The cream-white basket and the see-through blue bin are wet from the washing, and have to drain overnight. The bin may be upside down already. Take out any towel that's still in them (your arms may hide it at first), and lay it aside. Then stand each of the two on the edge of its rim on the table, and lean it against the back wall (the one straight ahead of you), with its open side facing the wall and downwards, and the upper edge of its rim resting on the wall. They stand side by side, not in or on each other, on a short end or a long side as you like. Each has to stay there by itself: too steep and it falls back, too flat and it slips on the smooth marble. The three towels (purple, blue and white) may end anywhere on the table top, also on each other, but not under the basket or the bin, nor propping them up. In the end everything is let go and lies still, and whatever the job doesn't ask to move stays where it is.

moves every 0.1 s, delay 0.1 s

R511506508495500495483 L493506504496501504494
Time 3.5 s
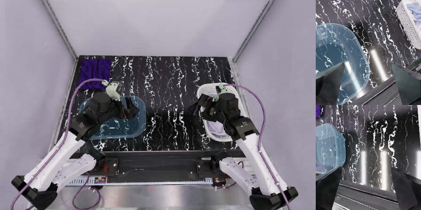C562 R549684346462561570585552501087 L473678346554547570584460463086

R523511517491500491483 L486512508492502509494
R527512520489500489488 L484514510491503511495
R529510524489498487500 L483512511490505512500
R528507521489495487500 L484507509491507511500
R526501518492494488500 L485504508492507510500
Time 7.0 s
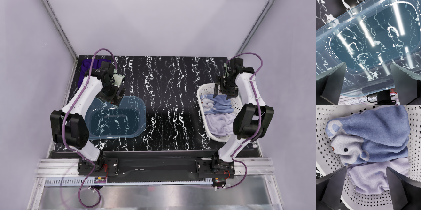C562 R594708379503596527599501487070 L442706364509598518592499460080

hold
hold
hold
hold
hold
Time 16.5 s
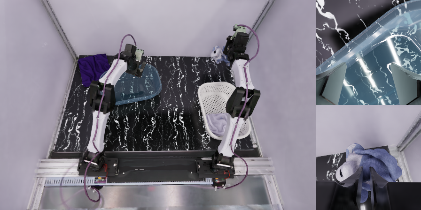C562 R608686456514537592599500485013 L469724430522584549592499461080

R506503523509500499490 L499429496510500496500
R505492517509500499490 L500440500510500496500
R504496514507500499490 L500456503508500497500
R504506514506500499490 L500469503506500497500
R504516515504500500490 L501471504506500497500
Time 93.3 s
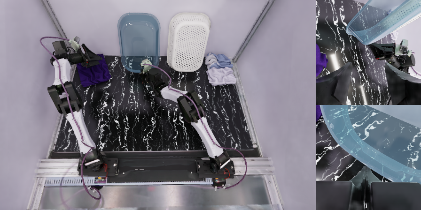C562 R475727435442522578580500560000 L419694432575530559549415481060

L503489495504504498500
R498501498 L503499497502503498500
R498501498 L502506500
R498501498 L501508501
R498501498 L501509501
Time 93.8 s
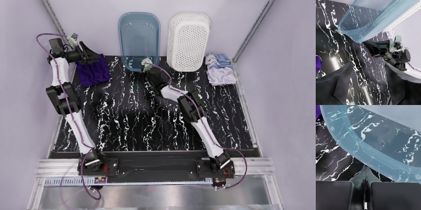C562 R476727436443522579581500558000 L420687430577525558547416473060

R498501498 L500509502
R498501498 L500509501
R498501498 L500507501
R499501499 L500507501
L500507501
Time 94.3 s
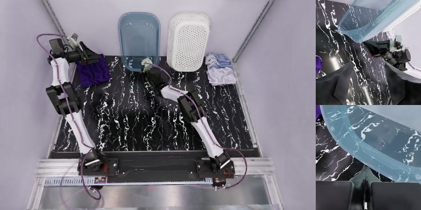C562 R476727436443521579581500558000 L420688430578525558547416473060

L500506501
L500505501
L500505501
L500505501
R500502499 L500504501
R500502499 L500504501
R500502499 L500503501
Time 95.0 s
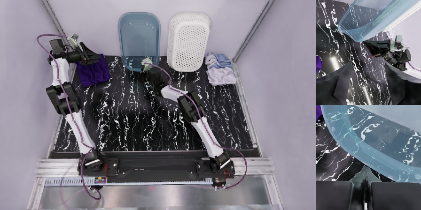C562 R476726436443521579581500558000 L420689430578525558547416474060

R500502499 L500502501
R500502499
hold
hold
R500499484499498499500
R500496470498497498500
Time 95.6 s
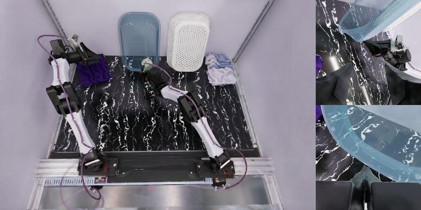C562 R476727436443521579581500558000 L420689430578525558547415474060

R500494469497497498500
R497465467500496501500
R497446466502496502500
R501446467502496502500
R510437466502497502500
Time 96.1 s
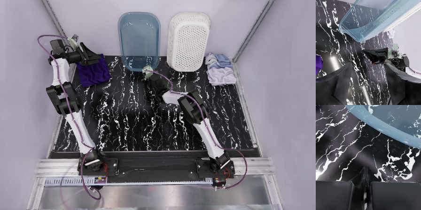C562 R480732421442531575579500561000 L419690430577526558547416474060

R518432464502498502500
R528431457500499500500
R531428455499499500500
R533431454498499499500
R535440453496499497500
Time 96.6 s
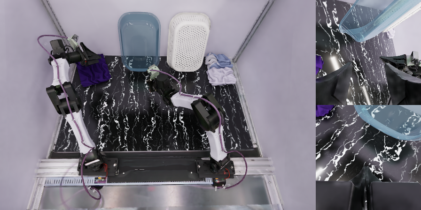C562 R489713408442530575579500561000 L419690430577526558547416475060

R526464465495499497500
R515484478494499496500
R506501488494499496500
R504511491494499496500
R503507493495499497500
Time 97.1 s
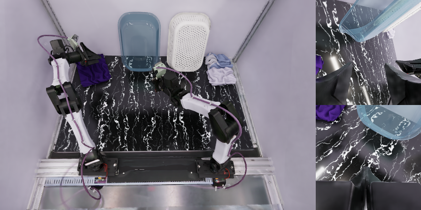C562 R495699400442531575579499561000 L419690430577526558547416475060

R503504494496499498500
R502502494497499498500
R501499496
R500495497
R500492499
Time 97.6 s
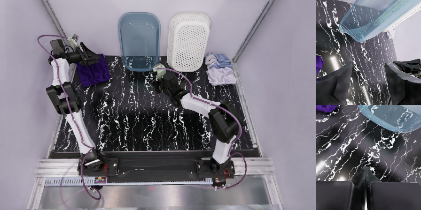C562 R496703398443537573579499562000 L419690430577526558547416475060

R499491500
R499491500
R499494500
R499496501
R499498501
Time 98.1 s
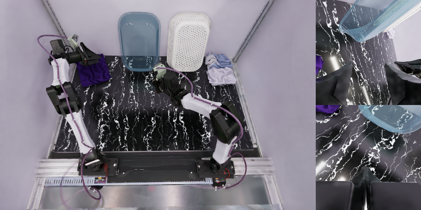C562 R496701398442536573579500562000 L419690430577526558547416475060

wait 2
R499499501501501501540
R499499501501501501540
R500499501501501501540
R501499502501501500523
R501500502500501500519
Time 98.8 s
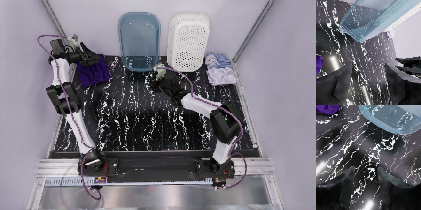C562 R496701398442535574578500562045 L419690430577526558547416475060

R501501501500501500510
hold
hold
hold
hold
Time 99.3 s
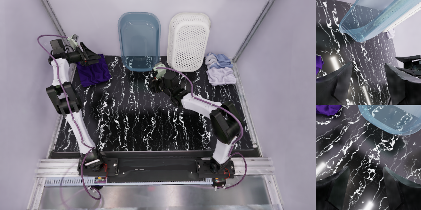C562 R496700398442535574578500562059 L419689430577526558547416474060

R501502500
R501502500
hold
hold
hold
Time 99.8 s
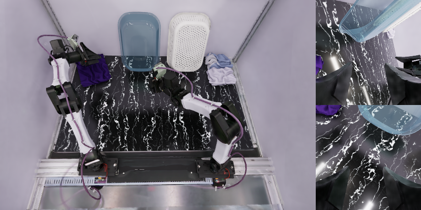C562 R496701398442535574579500562059 L419689430577526558547416474060

hold
hold
hold
hold
hold
